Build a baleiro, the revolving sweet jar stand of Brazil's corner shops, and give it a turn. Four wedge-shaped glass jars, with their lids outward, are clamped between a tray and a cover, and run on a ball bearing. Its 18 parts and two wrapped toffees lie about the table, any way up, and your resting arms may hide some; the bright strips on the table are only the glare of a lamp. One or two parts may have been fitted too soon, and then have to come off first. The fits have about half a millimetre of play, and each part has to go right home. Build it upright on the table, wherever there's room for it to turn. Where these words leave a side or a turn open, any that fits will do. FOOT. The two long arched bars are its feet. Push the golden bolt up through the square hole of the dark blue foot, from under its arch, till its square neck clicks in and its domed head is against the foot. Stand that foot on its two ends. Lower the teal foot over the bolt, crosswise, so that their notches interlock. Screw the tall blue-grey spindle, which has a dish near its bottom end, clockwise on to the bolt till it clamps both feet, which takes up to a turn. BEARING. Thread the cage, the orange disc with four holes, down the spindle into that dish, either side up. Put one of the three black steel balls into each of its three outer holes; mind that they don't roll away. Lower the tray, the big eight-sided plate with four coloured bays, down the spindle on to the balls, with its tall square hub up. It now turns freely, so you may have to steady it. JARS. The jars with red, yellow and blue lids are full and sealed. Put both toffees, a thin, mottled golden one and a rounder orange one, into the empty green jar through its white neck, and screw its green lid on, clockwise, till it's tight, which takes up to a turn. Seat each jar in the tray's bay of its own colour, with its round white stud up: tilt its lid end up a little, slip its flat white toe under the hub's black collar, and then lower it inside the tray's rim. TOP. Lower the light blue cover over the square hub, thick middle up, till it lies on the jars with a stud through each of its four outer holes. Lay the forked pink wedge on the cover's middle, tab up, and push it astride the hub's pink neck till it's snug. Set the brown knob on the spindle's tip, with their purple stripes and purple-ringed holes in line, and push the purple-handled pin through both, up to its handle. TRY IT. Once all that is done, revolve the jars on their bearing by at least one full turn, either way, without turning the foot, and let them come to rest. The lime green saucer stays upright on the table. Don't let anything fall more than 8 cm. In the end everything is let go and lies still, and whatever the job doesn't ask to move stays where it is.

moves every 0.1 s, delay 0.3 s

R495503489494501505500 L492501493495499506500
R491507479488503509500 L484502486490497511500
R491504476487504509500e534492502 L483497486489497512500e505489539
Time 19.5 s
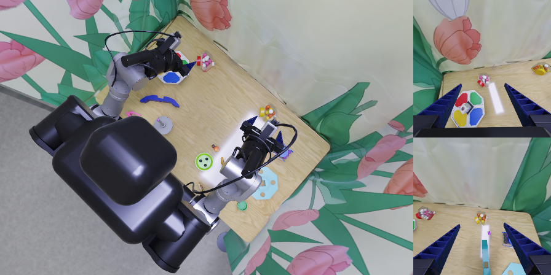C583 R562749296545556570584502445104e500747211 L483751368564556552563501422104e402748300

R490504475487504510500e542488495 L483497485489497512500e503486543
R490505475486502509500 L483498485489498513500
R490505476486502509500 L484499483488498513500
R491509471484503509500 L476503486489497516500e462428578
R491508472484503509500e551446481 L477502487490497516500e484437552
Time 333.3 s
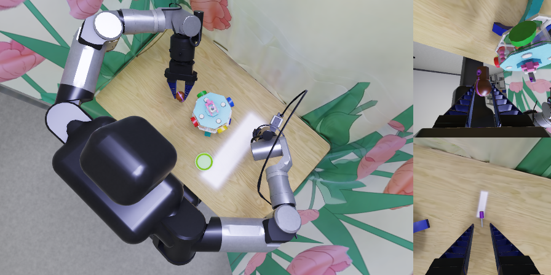C583 R569796291518592534589500455039e554697212 L479754320495571430600501493038e427681351

L523487491499490499490
L530485490499486500490
L524487491500489499490
L520488492500491499490
L521488492499490500490
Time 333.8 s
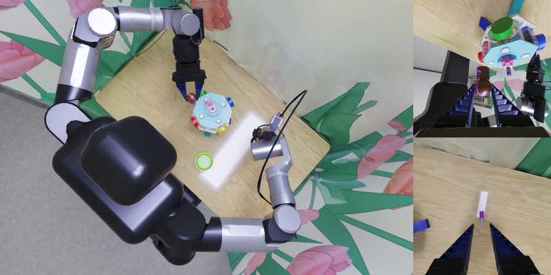C583 R569796291518592534589500455039e554697212 L492749317511571431599501516038e425678351

L521488492499490499490
L515491493500493499490
L512494494500495499490
L511497494500495500490
L509499495500495500490
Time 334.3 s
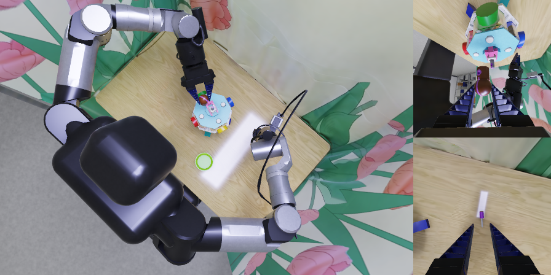C583 R569796291518592534589500455039e554697212 L501744315523571434594500533038e424675352

L507499496500497500490e498504501
L506499496499498500490e499505501
L506499495499497499490
L507499496499497500490
L505500496500498500490
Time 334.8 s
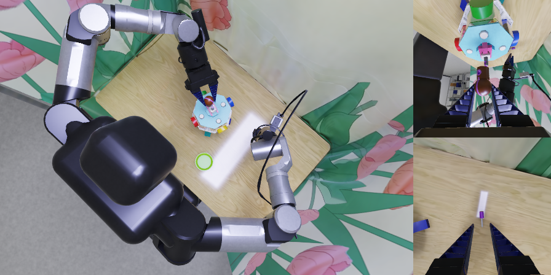C583 R569796291518592534589500455039e554697212 L506744313529571436591500541038e423675352

L504500497
L501499498
L500499498
L500499498
L500499498
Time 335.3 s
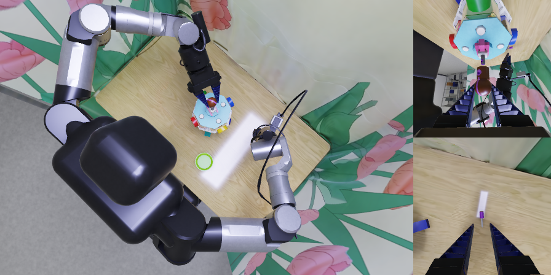C583 R569796291518592534589500455039e554697212 L508744313531571437590500544038e424675352

L500499499
L500499499
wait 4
L500502498499499501490
L502504497
L503506496500498501490
L503507497
L500507498
L500507500
L500507501
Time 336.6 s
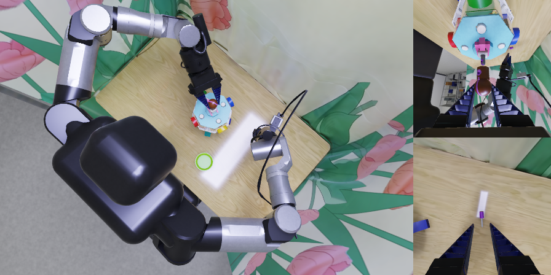C583 R569796291518592534589500455039e554697212 L509746311531571437589501546038e424675352

L500507501
L500507502
L500509502
L500509502
L499508503
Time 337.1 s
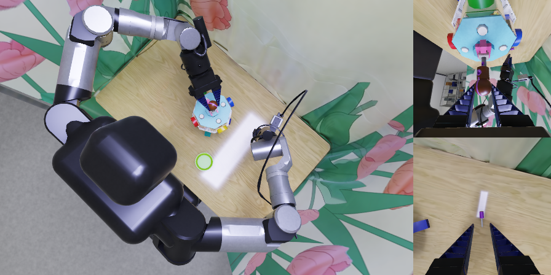C583 R569796291518592534589500455039e554697212 L509748310531571437589501545038e425676352

L499508504
L499508504
L499508504
L498508504
L498508504
L498508504
L498508504
L498508504
L498508504
L498508504
L498508504
L498501504
L498494504
L499496504
L500499501
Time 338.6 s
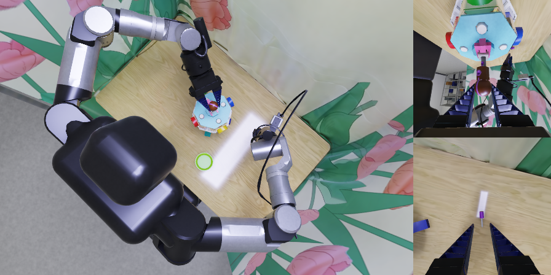C583 R569796291518592534589500455039e554697212 L510748310531571436589501545038e425677352

hold
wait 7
L501500501498500498490
L502500501495501496490
L501501501496500497490
L501503500
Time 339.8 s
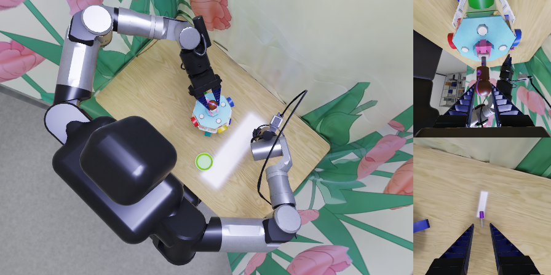C583 R569796291518592534589500455039e554697212 L509747311532570437589500545038e424677352

L501504499
L500505499
L500505499
L500505500
L500504500
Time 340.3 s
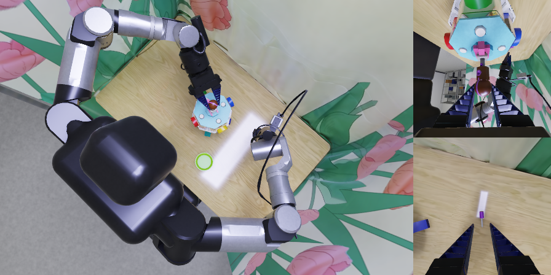C583 R569796291518592534589500455039e554697212 L509749311534567434589500545038e424679352

hold
hold
hold
L500503500
L500505500
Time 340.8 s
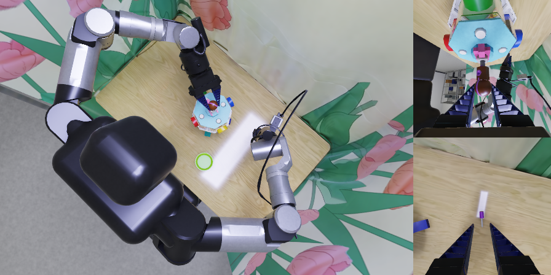C583 R569796291518592534589500455039e554697212 L510750311534567434589500545038e424681352

L500506500
L500506500
L500506500
L500506500
L500504500
hold
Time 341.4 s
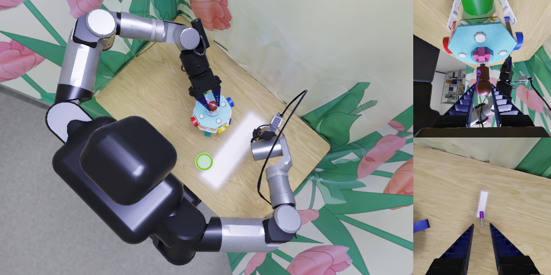C583 R569796291518592534589500455039e554697212 L510753311534567434589500545038e424682352

hold
hold
L500501500500500500524
L500501500500500500524
L500501500500500500521
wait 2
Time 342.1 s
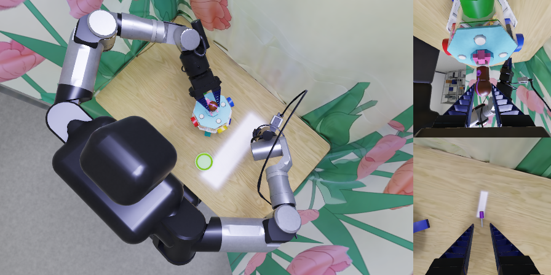C583 R569796291518592534589500455039e554697213 L510754311534567434589500545056e424682352

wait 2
R502504503494499503500 L496491508
R503508506487499506500 L491483517
R507507509486501506500 L492478521
R508507507487501506500 L493480517
R508505504490501504500 L495485512
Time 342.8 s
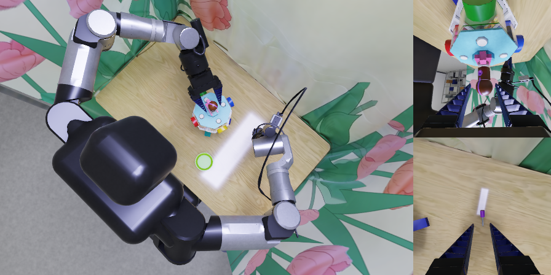C583 R568799292511597524590500457039e552699221 L507750315533568434589500545060e423681352

R507507504492502503500 L498492506
R505509504493501503500 L501496501
R504509504494501503500 L501497500
R505507502497502501500 L501497499
R503506501 L501497499
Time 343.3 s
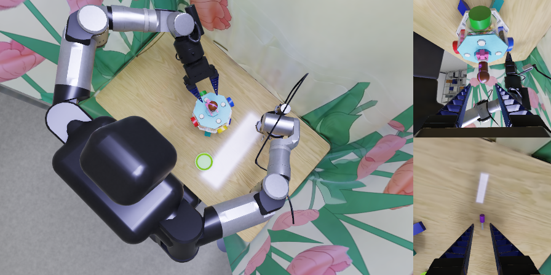C583 R570803294504600508590500457039e546702237 L505746319534568434589500545060e420678353

R502505500 L501497499
R500506500
R501506500
R501506501
R501504501
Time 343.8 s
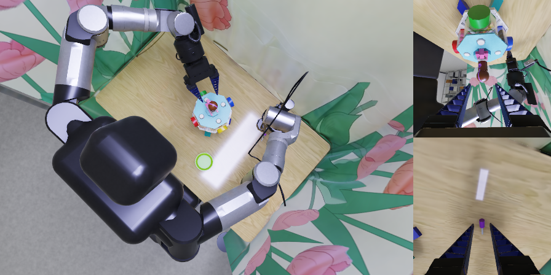C583 R571806295503600505590500455039e541705244 L505746319534567434589500545060e420678353

hold
hold
hold
hold
hold
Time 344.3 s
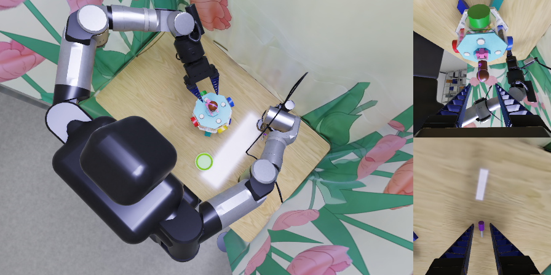C583 R571808295503600505589500455039e540706246 L505745319534567434589500545060e420678353

hold
R499500500500500501461
R499500500500500501461
R500500499499500500474
R500500500499500500488
R500500500500500500489
R501500500500500500489
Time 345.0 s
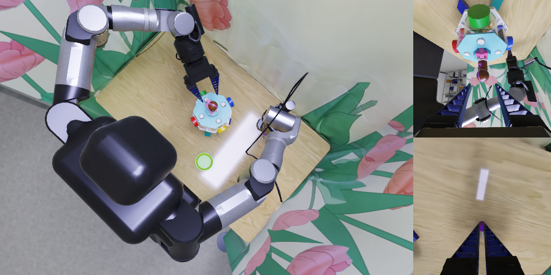C583 R571808295502600505589500455012e540706246 L505745319534567434589500545060e420678353

R500485499 L492504508504506496500
R499470500 L484508516508511492500
R501476502 L489508514506507495500
R492479504500505501490 L488508513506507494500
R486474503500513501490 L484509517509511491500
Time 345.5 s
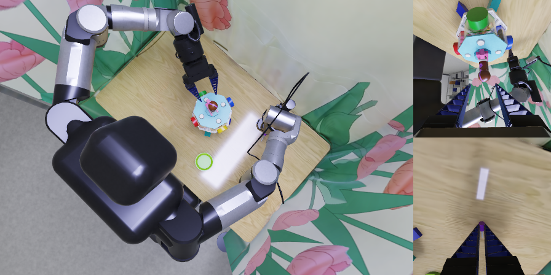C583 R571802295502600504589500454012e542704244 L502746322532569435593491537060e419678353

R483474506500516501490 L479511521510512490500
R480480507500516502490 L480511520510513490500
R479482507500517503490 L480512521510513491500
R481481506500518502490 L481511520510512490500
R480482506499518502490 L480511521510512490500
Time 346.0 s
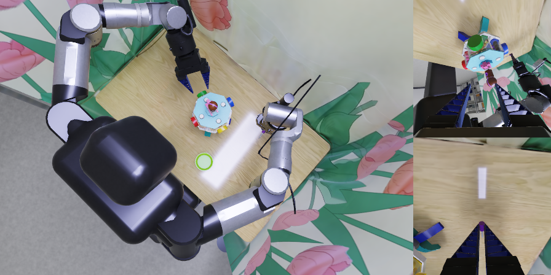C583 R564792296501600503576501435012e547697240 L494750330531574440595472515060e414679354

R480482507499517502490e501498499 L480511520510513490500
R480482507500518502490e501499498 L480511519509513490500e485508501
R478483507500518503490 L480511521510512491500e484508500
R479483505500518503490 L480511521510512490500
R480482506500518502490 L480510520510513490500
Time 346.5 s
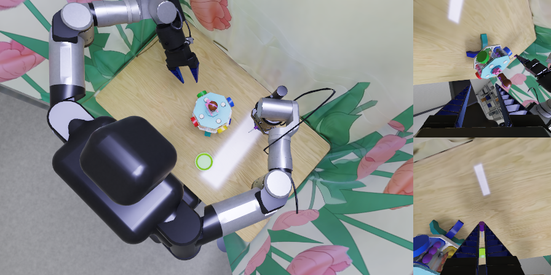C583 R553782299498600502546503411012e548694239 L483756341532579447587453483060e407680354

R481482506500518502490 L479512519509513491500
R480482506500518502490 L481511519509512490500
R480482506500518502490 L480511521510512490500
R480482506500517502490 L479511521511512490500
R481481506499518502490 L488507512506507495500
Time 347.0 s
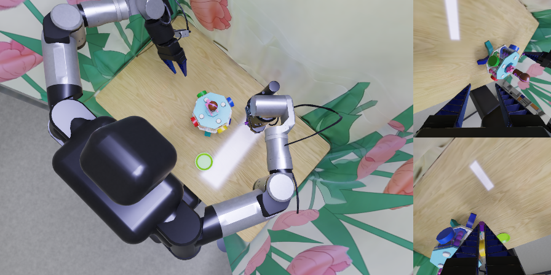C583 R542774302495600503512503401012e549692238 L473761351535581453568444454060e400682354

R480481506499518502490 L496504503
R480482506500517502490e500501500
R483484505500515502490e500502500 L500501502
R487490504500510502490 L499501502
R488493504500506501490
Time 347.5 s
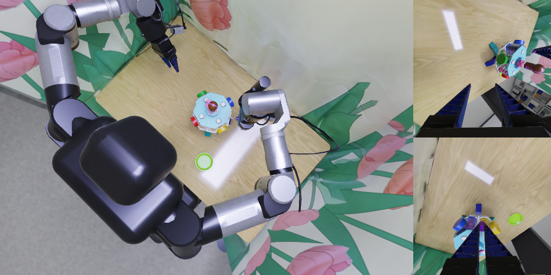C583 R533765304492600504478502402012e549690238 L469763355536582455560443444060e396682354

R488494504500505501490
R489495504500504501490
R492496504500503500490
R493496503500502500490
R494497503500502500490
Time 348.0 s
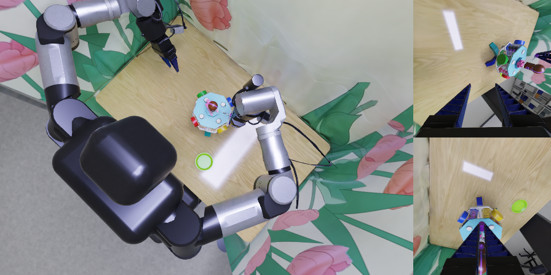C583 R528762305491599504467501406012e549690239 L469763355536582456560443444060e396682354

R494497503500502500490
R494497503501502500490
R495497502501502500490
R497497502
R500499501
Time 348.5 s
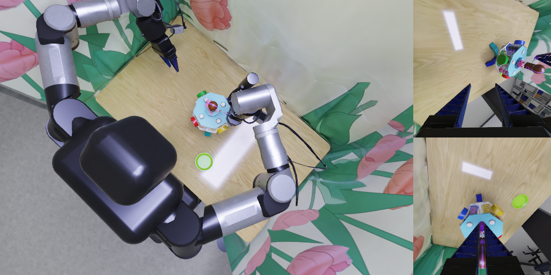C583 R524761306491599504463501407012e549689240 L469763355536582456560443444060e396682354

R500499501
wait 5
R498500502499500498490
R496500502497501496490
R495501501498500497490
R496501500
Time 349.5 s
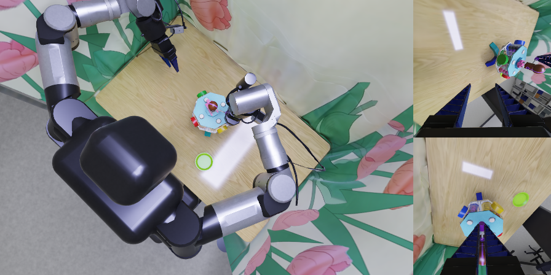C583 R524760307492600505461502408012e548689240 L469763355536582456560443444060e396682354

R495501500
R496501501
R496501501
R495501501
R496501501
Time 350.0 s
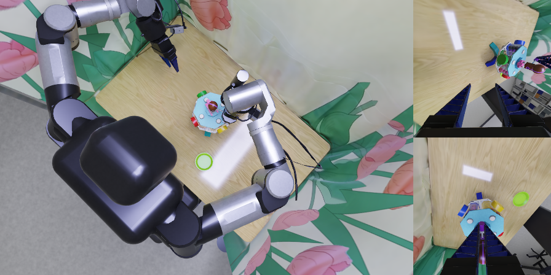C583 R521760308494600504461501408012e547689243 L469763355536582456560443444060e396682354

R497501500
hold
hold
hold
hold
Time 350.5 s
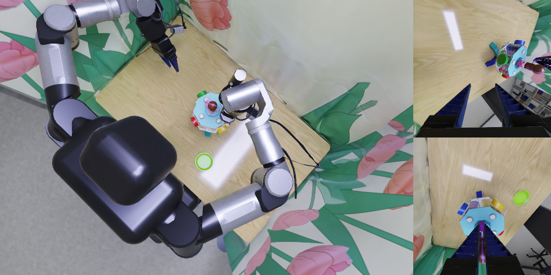C583 R520760308495600503461501408012e547689244 L469763355536582456560443444060e396682354

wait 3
R498500501
R496500502
R496500502
R496500502
R496500502
R495500502
R497500501
hold
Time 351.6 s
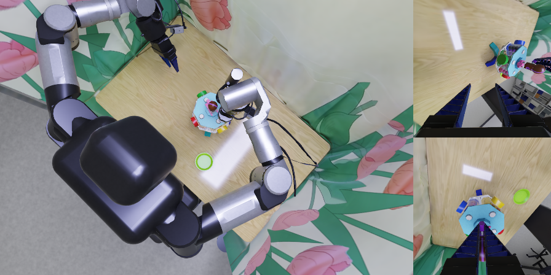C583 R518760309494600503461501408012e546689245 L469763355536582456560443444060e396682354

hold
hold
R498500501
R496500502
R495500502
R495500502
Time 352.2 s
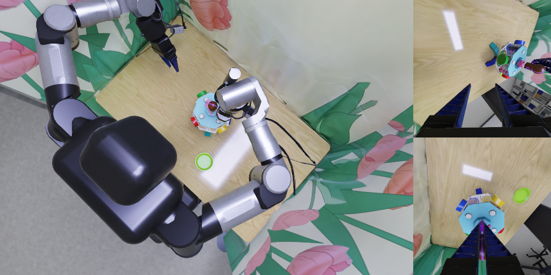C583 R517760310495600503461501408012e545689246 L469763355536582456560443444060e396682354

R494500502
R494500503
R497500502
hold
hold
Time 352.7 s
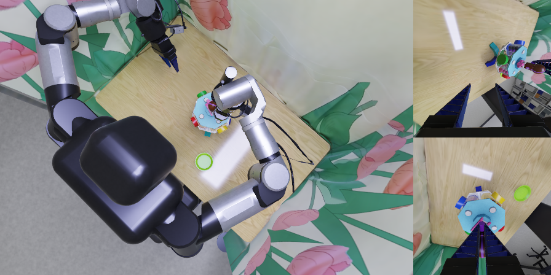C583 R514760311495600503461501408012e545689247 L469763355536582456560443444060e396682354

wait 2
R499500500500500500516 L500500500500500500460
R499500500500500500516 L500500500500500500460
R499500500500500500513 L500500500500500500460
L500500500500500500471
L500500500500500500485
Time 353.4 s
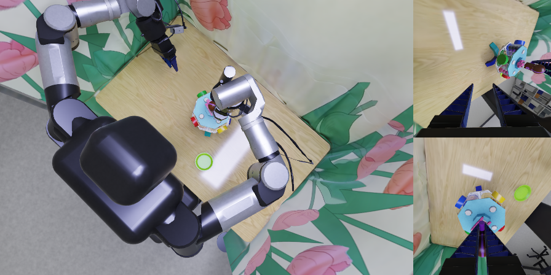C583 R514760311495600503461501408025e544689248 L469763355536582456560443444029e396682354

hold
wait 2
R502485499 L507500489505502500500
R502470499 L513500478511504500500
R502469502 L514498473510506500500
R514482496501494499500 L514499471511507501500
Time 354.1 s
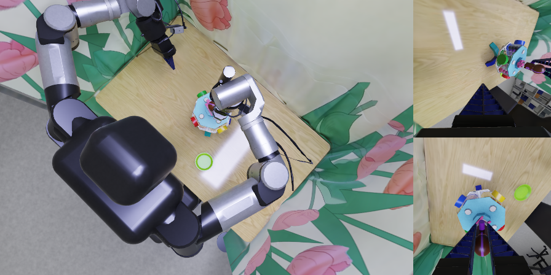C583 R514759310495600502462500408027e545688247 L469763355536584459561445443000e396681354

R527492489501488498500 L516500469513507501500
R523496491500492498500 L513498473509506500500
R522502491500491499500e507492489 L511499475509506500500
R528506489501487498500e508493485 L513500474512505500500
R528507489500490497500 L513499472509506500500
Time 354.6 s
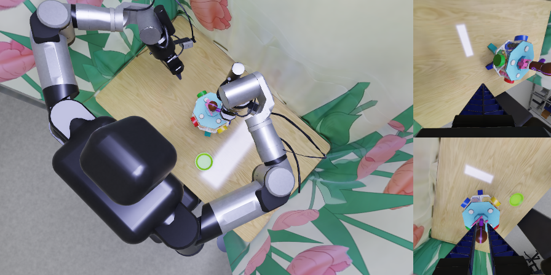C583 R521750308497600503472502404027e547683244 L477763342532591473555460427000e397676354

R525508489500489498500 L512505475508506500500e518505502
R530508487501487498500 L514511477510505501500e523510502
R528507489501490498500 L512509477507505501500
R526508489500490497500 L506503487503503500500
R530509488500487497500 L500501497
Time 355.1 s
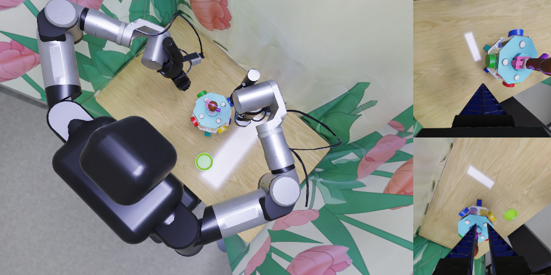C583 R536753301500600504498504400027e550682237 L484766330529595490549476416000e404675354

R527508488500490498500
R527507489501490498500
R530508488501487497500
R527508488500490498500
R527508488500490498500
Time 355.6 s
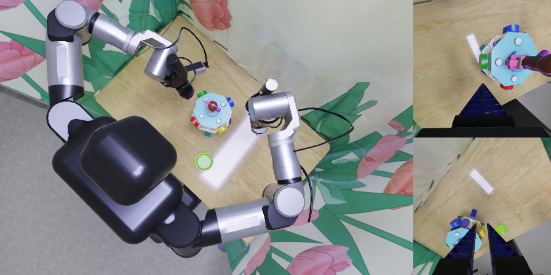C583 R550756296504600506521505402027e553682230 L485767328529595492548478415000e408677354

R531508487501487497500
R527507488501490498500
R526508488500490498500
R531509487500487497500
R527508488500490498500
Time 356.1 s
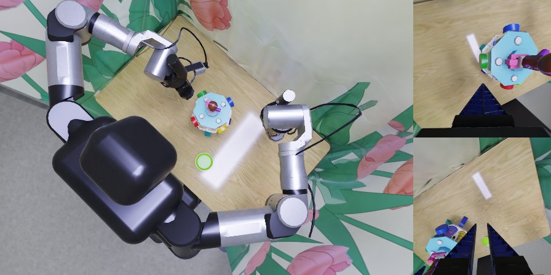C583 R563760290507599507539504408027e554682224 L485767328529595491548478415000e408677354

R527507488501490498500
R528507488501488498500
R527507488500491498500
R515504494500496499500
R512504494501496499500
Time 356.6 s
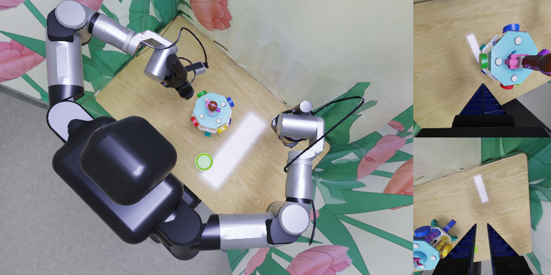C583 R577763285509599510560503420027e555683220 L485767328529595491548478415000e408677354

R513504494501494499500
R514504493500495499500
R511502496500496499500
R509502496500498499500
R508502497501498499500e500506497
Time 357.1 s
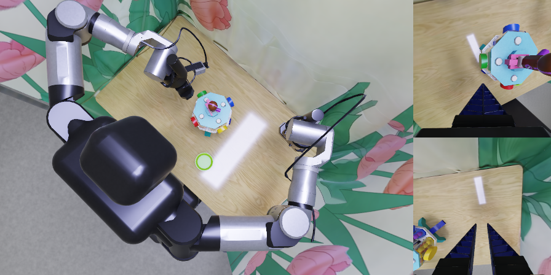C583 R584765282510599512568502427027e555684217 L485767328529595491548478415000e408677354

R507502497e500506497
R505502498500498500500
R505502498
R506502498500498500500
R504501498
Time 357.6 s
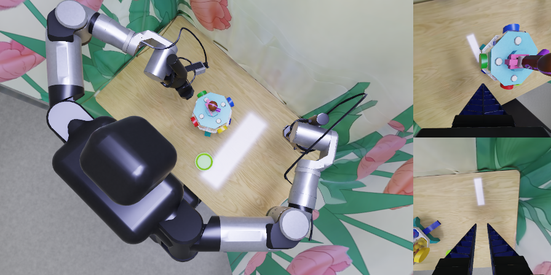C583 R587766280511599512572501430027e555685216 L485767328529595491548478415000e408677354

hold
hold
hold
hold
hold
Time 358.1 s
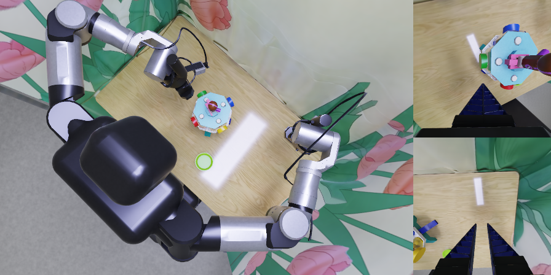C583 R589767280511599513573501432027e555686217 L485767328529595491548478415000e409678354

hold
L504514499
L508528497
L509534498
L510532501
L517519512496500503500
L523507521493501505500
L520499521496499502500
L524498515495499504500e523513493
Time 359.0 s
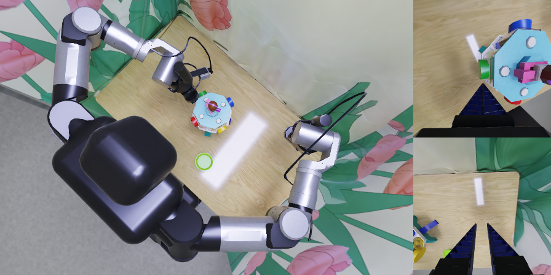C583 R589767280511599513573501432027e555686217 L491781329526596487547475415000e418686353

L528500511492501508500e540519486
L532499513493500506500
L531499510497499505500
L535499504499500506500
L532498500500501505500
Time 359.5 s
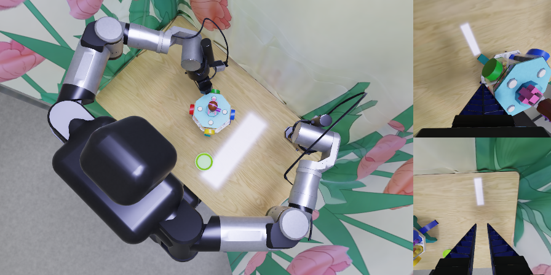C583 R589767280511599513573501431027e555686217 L504780335516596477548472417000e434691346

L530498495505501502500
L531499489509504500500
L526499486508505499500
L521499486510508499500
L520500484513512500500
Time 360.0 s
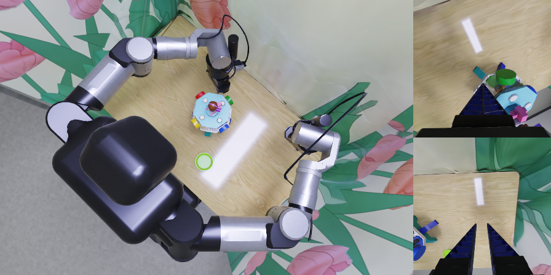C583 R589767280511599513573501431027e555686217 L520780332510598483544480413000e454693333

L520500474512516500500
L516500477512515500500
L512500477512515500500
L510500473511517499500
L506500471509518498500
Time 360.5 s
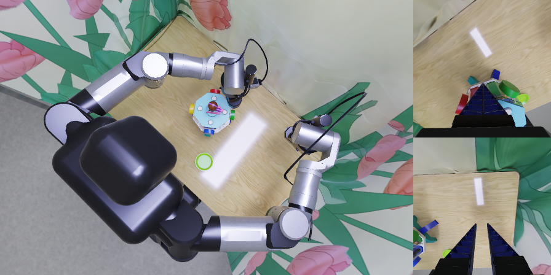C583 R589767280511599513573501431027e555686217 L528780324509600501526498403000e462691324

L503500469508518498500e502500497
L498501466506519498500e500501499
L493501461504519499500
L486501465505516502500
L482500467506513504500
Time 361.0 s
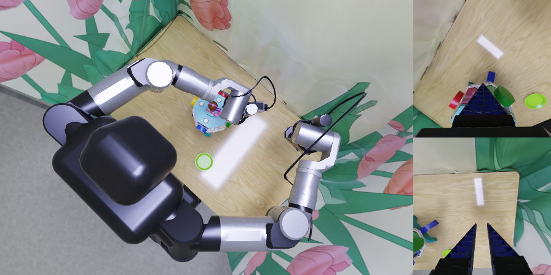C583 R589767280511599513573501431027e555686217 L531780310515598514495514401000e466689319

L483500473505509504500
L478500478504505505500
L472500481504502506500
L474501482504502505500e502504495
L471501487501501503500e496505507
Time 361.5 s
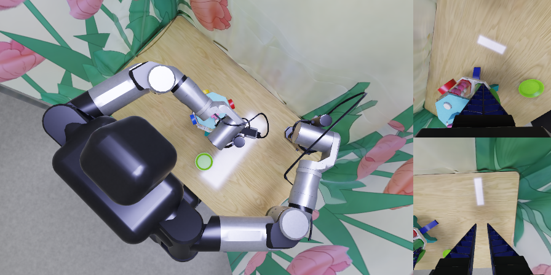C583 R589767280511599513573501431027e555686217 L523780295513597519476522405000e467687317

L466501489
L469500493498500500500
L468501498496502496500
L465501504495502493500
L465501504495502494500
